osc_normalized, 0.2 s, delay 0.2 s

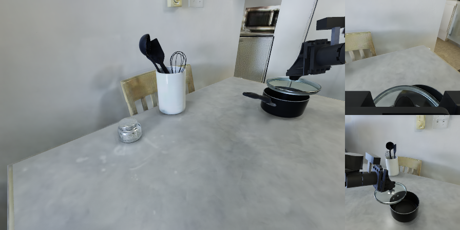R 543 -214 177, 88 -36 -31, -38 -92 -1, 32. Camera 377 489 360, 67 -56 -50, -66 -75 -4

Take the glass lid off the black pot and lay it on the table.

[-0.145, 0.276, -0.094, 0.004, 0.025, 0.109, 1.00]
